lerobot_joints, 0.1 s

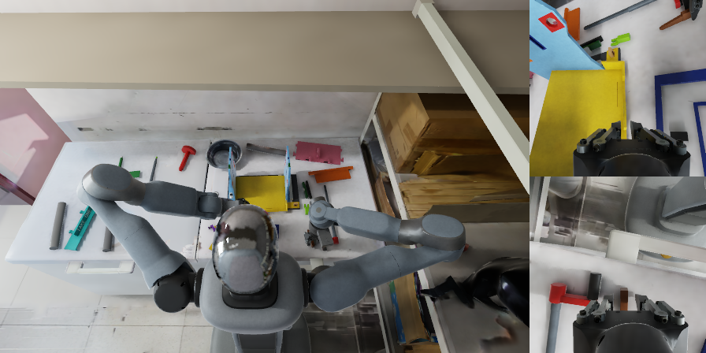R joints 61 21 -108 136 -23 35 -64, 258 -241 15, 1 -2 -100, -21 98 -2, 33. L joints 111 53 -60 -128 -70 13 -6, 396 15 62, 34 -52 -78, -92 -1 -39, 15. Camera -174 -43 1177, 56 1 -83, 1 -100 -1
{"right_j1.pos": 60.9, "right_j2.pos": 21.3, "right_j3.pos": -107.8, "right_j4.pos": 136.1, "right_j5.pos": -23.1, "right_j6.pos": 35.3, "right_j7.pos": -63.9, "right_grip.pos": 32, "left_j1.pos": 111.2, "left_j2.pos": 53.5, "left_j3.pos": -60.2, "left_j4.pos": -128.4, "left_j5.pos": -70.4, "left_j6.pos": 12.5, "left_j7.pos": -5.7, "left_grip.pos": 15}

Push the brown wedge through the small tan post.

{"right_j1.pos": 60.6, "right_j2.pos": 22.6, "right_j3.pos": -107.8, "right_j4.pos": 135.6, "right_j5.pos": -22.4, "right_j6.pos": 34.8, "right_j7.pos": -64.0, "right_grip.pos": 0, "left_j1.pos": 111.2, "left_j2.pos": 53.5, "left_j3.pos": -60.2, "left_j4.pos": -128.4, "left_j5.pos": -70.4, "left_j6.pos": 12.5, "left_j7.pos": -5.7, "left_grip.pos": 16}
